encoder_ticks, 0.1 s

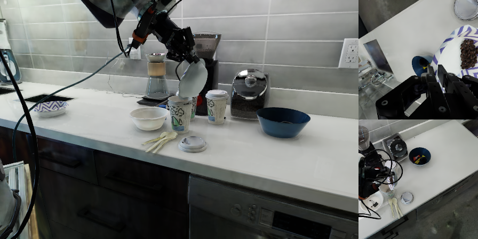R joints 20 0 -2 -125 -58 123 40, 589 32 256, 39 -62 -68, -6 72 -69, 10. Camera 131 -566 338, 52 78 -35, 83 -56 -1
2271,2051,2027,630,1389,3445,2508,10

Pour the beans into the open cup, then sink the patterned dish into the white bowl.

2284,2043,2040,613,1359,3409,2543,0
